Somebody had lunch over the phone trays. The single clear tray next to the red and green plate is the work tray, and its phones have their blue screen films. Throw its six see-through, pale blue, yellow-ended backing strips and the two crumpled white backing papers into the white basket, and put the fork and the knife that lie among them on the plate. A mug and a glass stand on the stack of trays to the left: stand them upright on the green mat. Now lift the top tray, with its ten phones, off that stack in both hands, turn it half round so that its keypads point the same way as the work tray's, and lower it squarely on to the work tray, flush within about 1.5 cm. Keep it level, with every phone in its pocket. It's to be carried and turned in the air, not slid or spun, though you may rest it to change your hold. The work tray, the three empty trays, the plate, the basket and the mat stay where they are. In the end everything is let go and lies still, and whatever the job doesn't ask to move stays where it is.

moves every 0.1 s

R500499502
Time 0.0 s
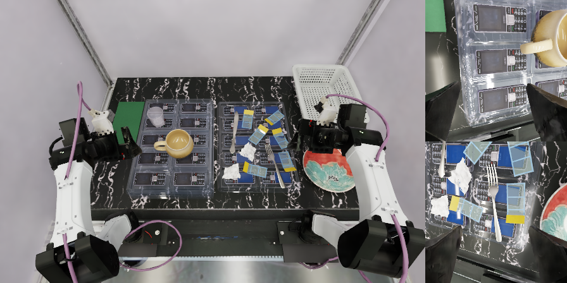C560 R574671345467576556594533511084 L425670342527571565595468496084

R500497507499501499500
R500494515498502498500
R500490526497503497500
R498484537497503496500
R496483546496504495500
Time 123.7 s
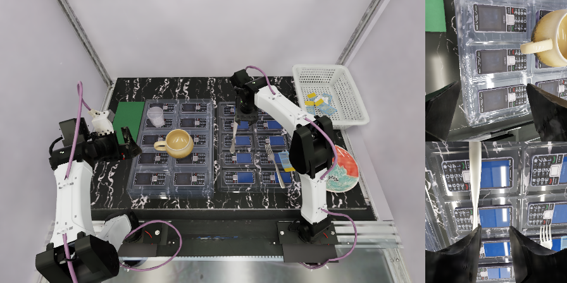C560 R531687382504593538600498493033 L425670342527571565595468496084

R482501490497506501500
R482500490497504501500
R486500492498503500500
R490501492498502499500
R491500492498502499500
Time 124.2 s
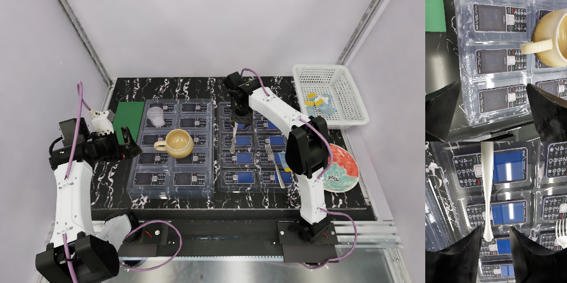C560 R526688380504593536599501488033 L425670342527571565595468496084

R491500492497502499500
R490501492497502499500
R490500493
R491500492498501500500
R493499493
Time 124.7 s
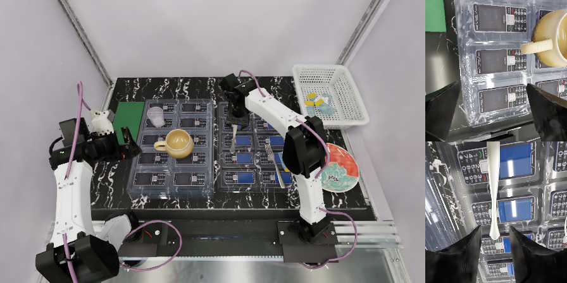C560 R523689379504594535599501486033 L425670342527571565595468496084

R495498495
R497498495
R497498495
R497498495
R497498495
R498498496
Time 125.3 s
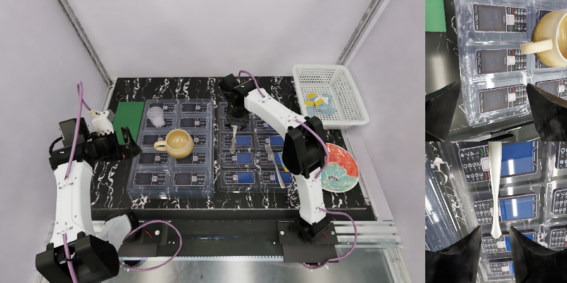C560 R522689378504594535599502485033 L425670342527571565595468496084

R499498497
hold
hold
hold
hold
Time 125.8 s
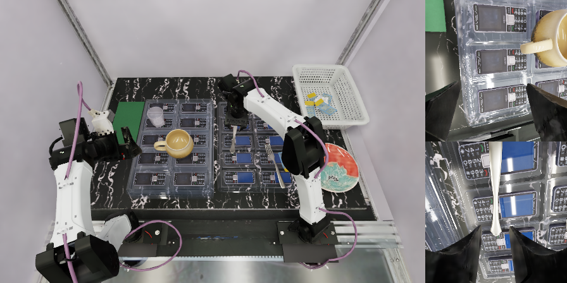C560 R522689377504594534599501486033 L425670342527571565595468496084

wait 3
R500511502
R500523504
R500535505
R501545504500501500500
R501544505
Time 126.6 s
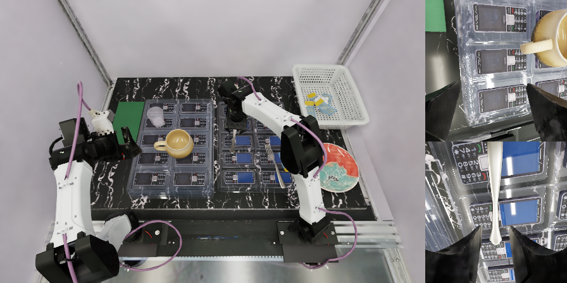C560 R522697377505594532599500486033 L425670342527571565595468496084

R500539506
R500529507
R500523506502501502500
R500516505
R501511503
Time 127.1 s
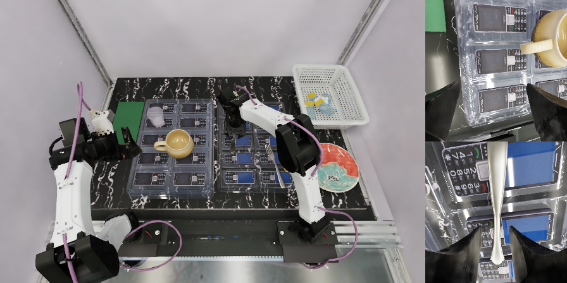C560 R521706379504594533599501486033 L425670342527571565595468496084

R502509501
R503507500
R503507499
R503507498
R503506498500501500494
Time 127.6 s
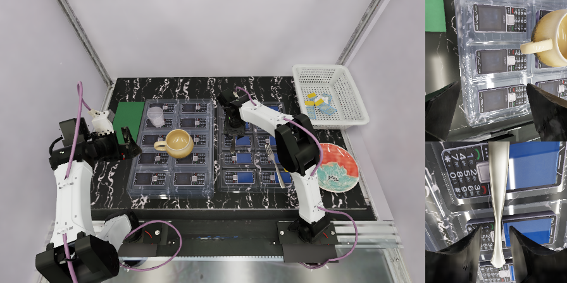C560 R521707378504594533599501486032 L425670342527571565595468496084

R502503499500501500494
R501502500500501500489
R500502500500500501489
R499502500500500501489
R499501500500500501489
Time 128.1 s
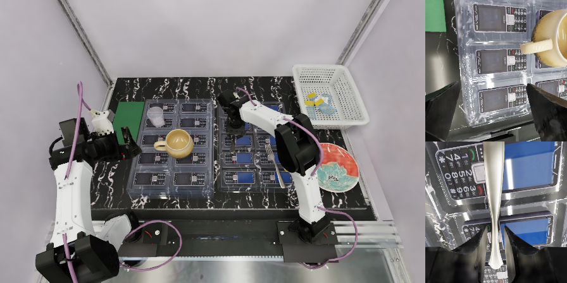C560 R522707378506594534599499485017 L425670342527571565595468496084

R499501500500500501490
R498501500500500501492
R498501500500500501494
R498501500500500501495
R498501500500500501495
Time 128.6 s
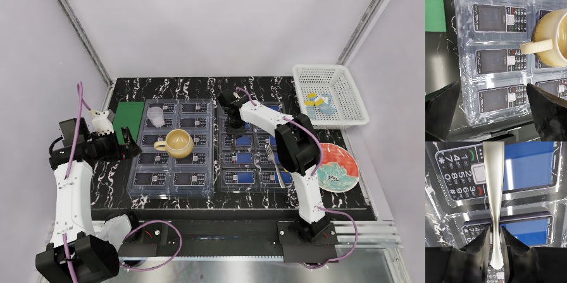C560 R522707379506594534599499485011 L425670342527571565595468496084

R498495501501500502504
R497488502503500503500
R497477502504500504500
R497466502505500504500
R498457501505500504500
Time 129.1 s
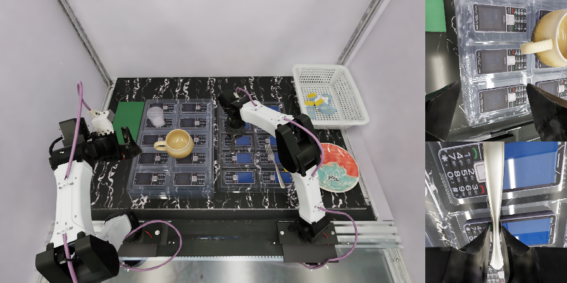C560 R521707378503594534599502486011 L425670342527571565595468496084

R500448501505500503500
R501450501505500502500
R501455503505500502500
R501463504505501501500
R502469503504501501500
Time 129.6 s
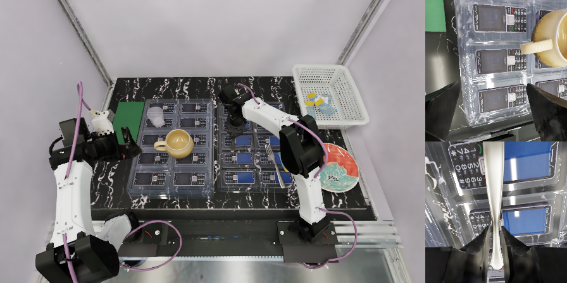C560 R521702377502594534599503486011 L425670342527571565595468496084

R501470504505501501500
R501470505505500501500
R501472505505500501500
R501478504505500500500
R502489502
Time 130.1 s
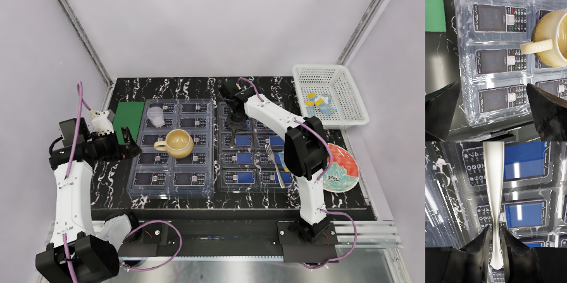C560 R520694378500592538599506486011 L425670342527571565595468496084

R504500501
R503507500
R502507500
R501507501
R501507500
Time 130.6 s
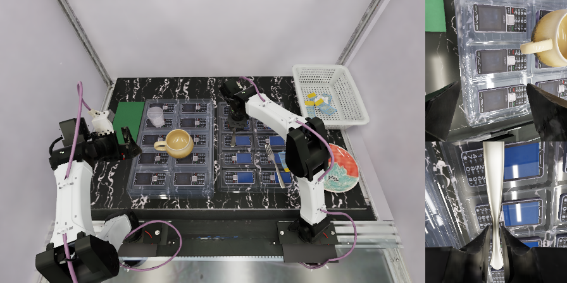C560 R521693379501592539599505485011 L425670342527571565595468496084

R500507500
R500507500
R500507500
R500506500
R499506500
R509506492
R520505485
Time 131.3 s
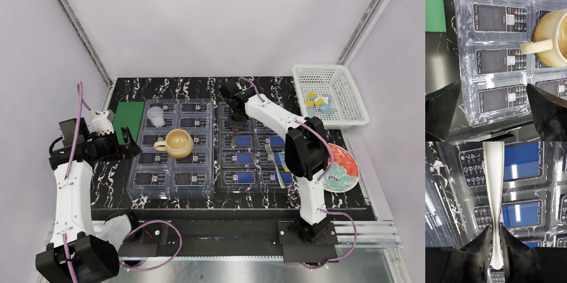C560 R522696378502593537599503485011 L425670342527571565595468496084

R530502477499500500500
R535488475
R535475481505500504500
R533473482507500505500
R532479480505499505500
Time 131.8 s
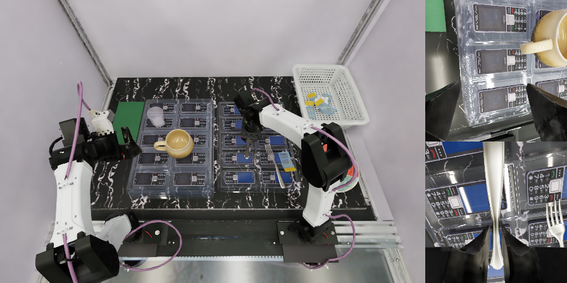C560 R536697366506594535599500483011 L425670342527571565595468496084

R532487477503498504500
R532490476502498503500
R531490476502498504500
R531489475502498504500
R531489475502497504500
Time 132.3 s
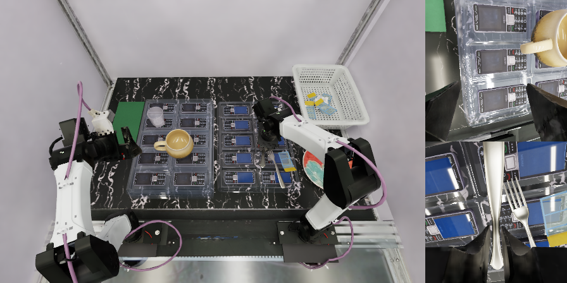C560 R551696356507594534598499482011 L425670342527571565595468496084

R531490475502497504500
R530492474502497504500
R530494473502497504500
R530494473501497503500
R532495476501496503500
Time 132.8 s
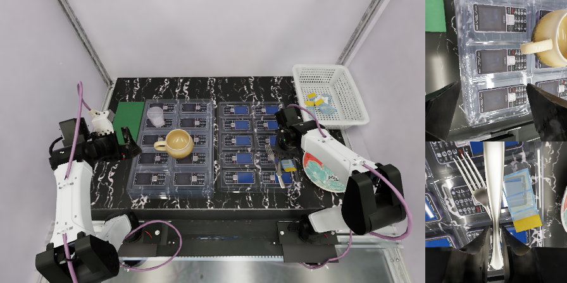C560 R565694346507593535598499481011 L425670342527571565595468496084

R533495477501496503500
R536498478499496503500
R537498480499495503500
R537499483499495502500
R537500485498494502500
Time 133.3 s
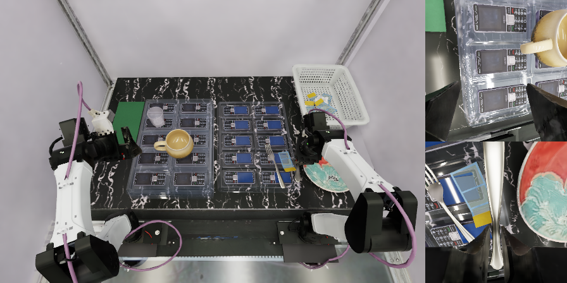C560 R582694341509593535598499478011 L425670342527571565595468496084

R536500486498493502500
R536499487499493503500
R535499488499493503500
R534499488500492503500
R534499490500492503500
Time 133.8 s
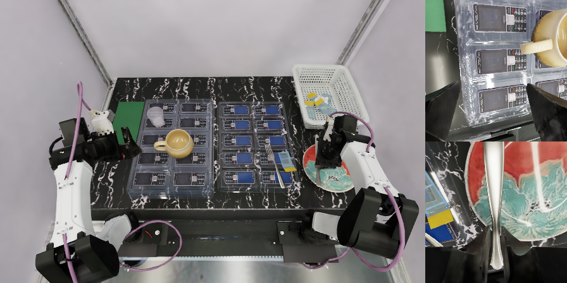C560 R600694336511594533597497477011 L425670342527571565595468496084

R534498492500492504500
R535499494500492504500
R535498498501492503500
R522496502503492503500
R517501503504492503500
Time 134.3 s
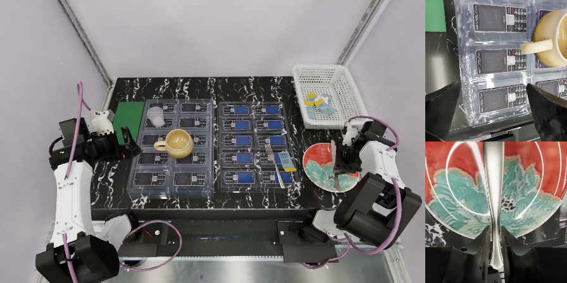C560 R614695332510595529597496477011 L425670342527571565595468496084

R514506504504493503500
R515509505504495503500
R512511507505496502500
R505511509505496502500
R500511509506496502500
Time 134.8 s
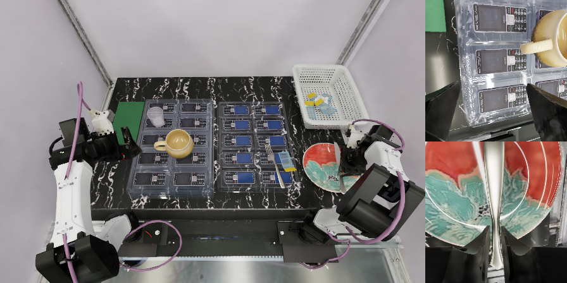C560 R621699331510595529598496481011 L425670342527571565595468496084

R497512506505497503500
R496512504504497504500
R496510505504498504500
R496510505504498503500
R495510505504498503500
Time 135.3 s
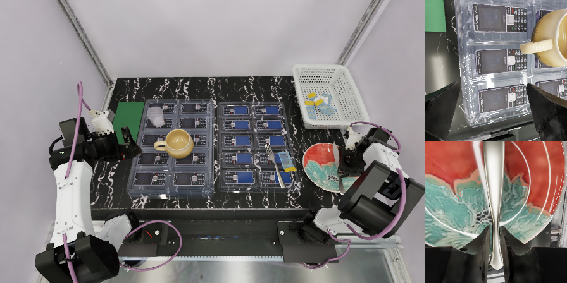C560 R621703332510595529598496482011 L425670342527571565595468496084

R494508504504498504500
R495506504504498504500
R494505504504498504522
R494504503503498504522
R493503502503498504518
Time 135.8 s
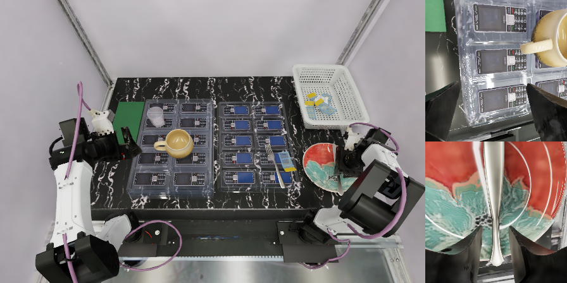C560 R621704332510595530598495482032 L425670342527571565595468496084

R493503502503498504500
R493503502503498504500
R494503501502498504500
R496501501502499503500
R498500501
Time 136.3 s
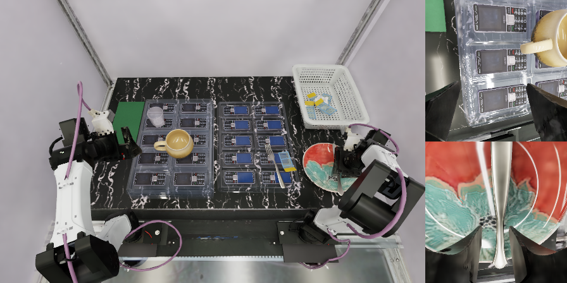C560 R620705333507594533599499483032 L425670342527571565595468496084

hold
hold
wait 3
R503486502504500496500
R505473505509500492500
R507455508515500487500
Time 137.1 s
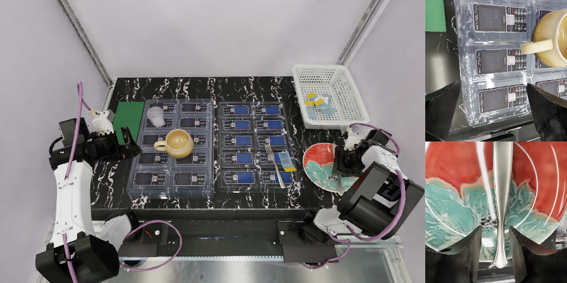C560 R620702333508593537599498484032 L425670342527571565595468496084

R508441509520501484500
R495448507516499487534
R480462505510496492534
R464483502501494499524
R454497500495494503500
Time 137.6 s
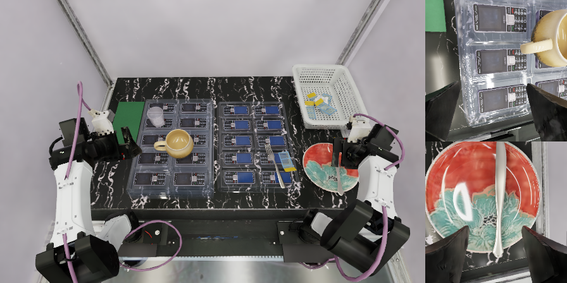C560 R616686337517582554598487489066 L425670342527571565595468496084

R452503496492496504500
R453504493492499504500
R454503492491499504500
R456502493490498504500
R457502493489496504500
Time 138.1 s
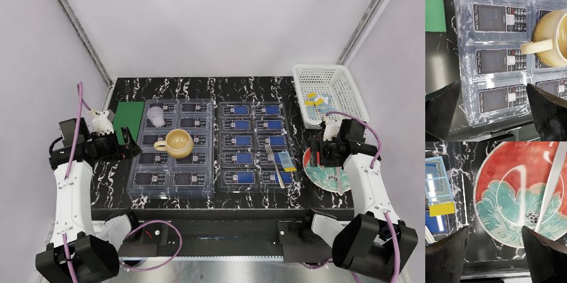C560 R596688337505588548600493502066 L425670342527571565595468496084

R459501495489496503500
R472498497492499502500
R477495500494500501500
R481494501495501500500
R480493502496500500500
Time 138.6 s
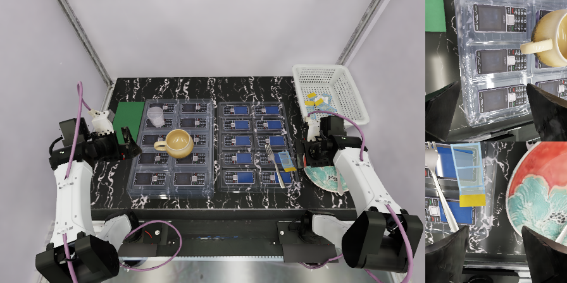C560 R584690336497592539599499511066 L425670342527571565595468496084

R480494502496500500500
R486494501497501499500
R489493501498502499500
R491493502498502499500
R492493503
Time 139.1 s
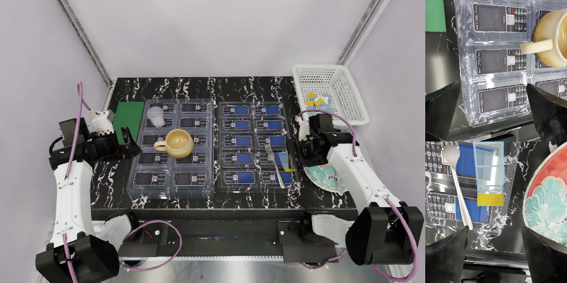C560 R578690336494594535599502514066 L425670342527571565595468496084

R492493503499501498500
R491494503499501498500
R493493503
R497493503
R500492503500502498500
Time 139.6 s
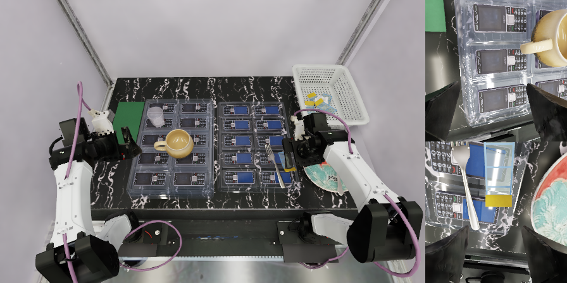C560 R575690336492594533599503515066 L425670342527571565595468496084

R501492503500502498500
R501493503500502497500
R501493503501502497500
R501495502
R501497500
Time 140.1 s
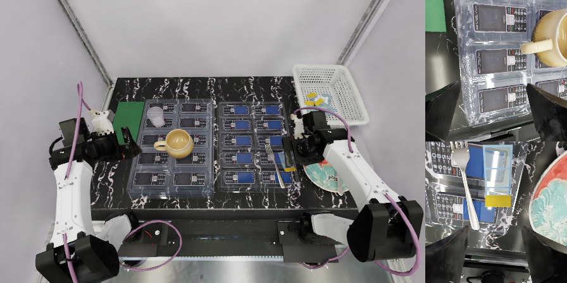C560 R575689337494594533599501514066 L425670342527571565595468496084

R502498500
R501498500
hold
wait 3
R500510503
R500522505500499501500
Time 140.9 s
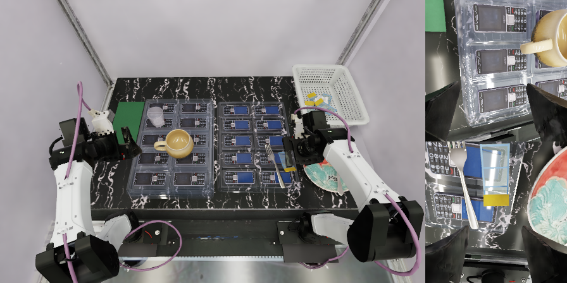C560 R575689337496594534599500513066 L425670342527571565595468496084

R500534506
R501545506
R501544505
R501538507
R500530507503498501500
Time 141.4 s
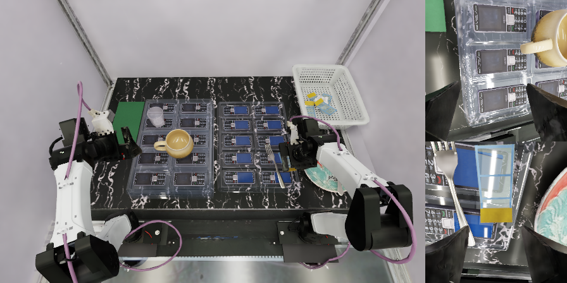C560 R575701338496595531599500513066 L425670342527571565595468496084

R500525506503498501500
R500519504502498501500
R500513503
R501510501
R501509499
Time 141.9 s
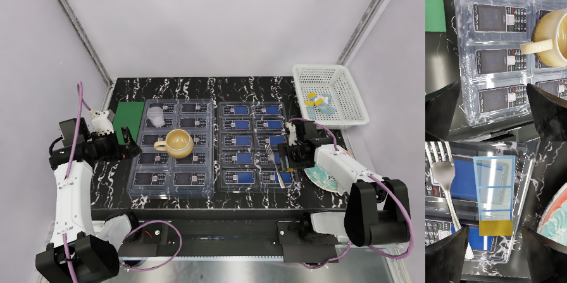C560 R575704340496594534599500513066 L425670342527571565595468496084

R501509497499498501495
R501510496499498501495
R501508496498498501492
R501505497499499501492
R500502500500500501492
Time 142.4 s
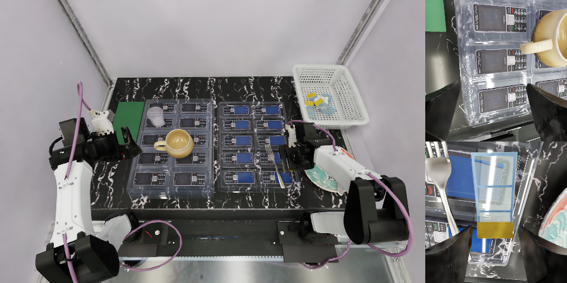C560 R575707339495594533599500515056 L425670342527571565595468496084

R499500500500500501492
R499500500500500501492
R500499500500500500492
R500499500500500500492
R500500500500500500492
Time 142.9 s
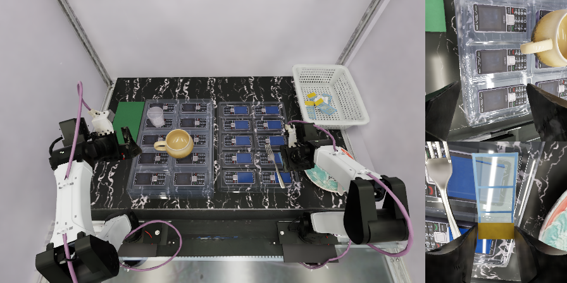C560 R575707339494594533599501515044 L425670342527571565595468496084

R500499500500500500492
R500499500500500500495
R500499500500500500495
R500489503505500500506
R500478506510500501500
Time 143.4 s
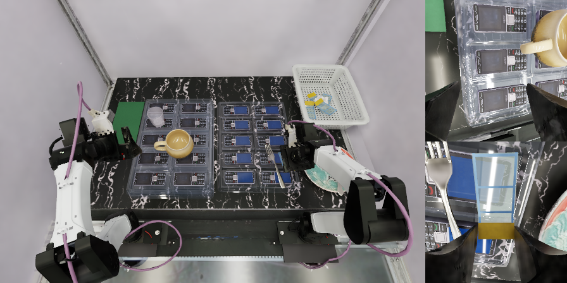C560 R575706339494594534599500515044 L425670342527571565595468496084

R500459505511500501500
R500443503510500501500
R500440498505500500500
R500441496
R500463491
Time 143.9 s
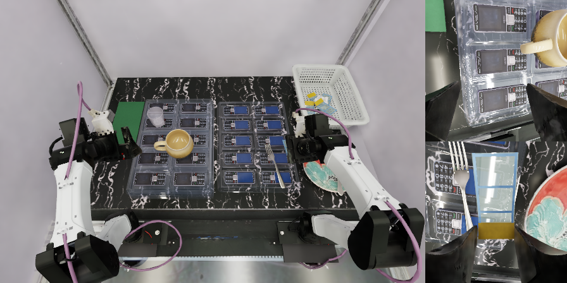C560 R575687342493589546599499515044 L425670342527571565595468496084

R501482488497500500500
R501494489497500500500
R500495493
R500494497
R500493499
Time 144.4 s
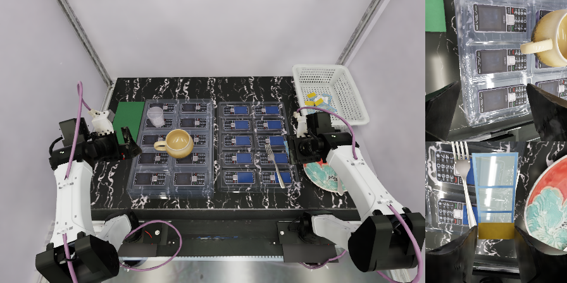C560 R575686339494590542599500515044 L425670342527571565595468496084

R500493500
R500494502
R500495503
R500497503
hold
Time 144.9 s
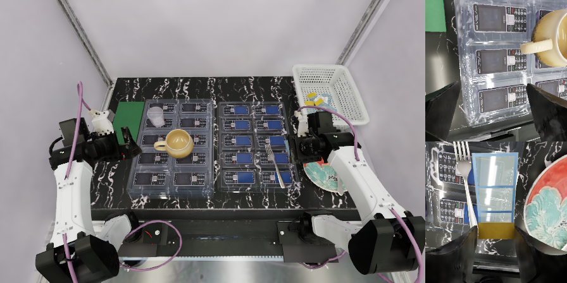C560 R575684339493590544599500515044 L425670342527571565595468496084

hold
hold
R507497511501501499500
R514493522502501498500
R520489533504501497500
R523490538504500497500
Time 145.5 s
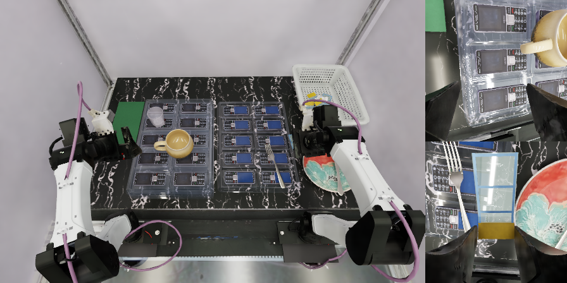C560 R580681345496589546599498513044 L425670342527571565595468496084

R522490539504499496500
R523489541505498496500
R523489543506498496500
R523491543506498497500
R524493543506499497500
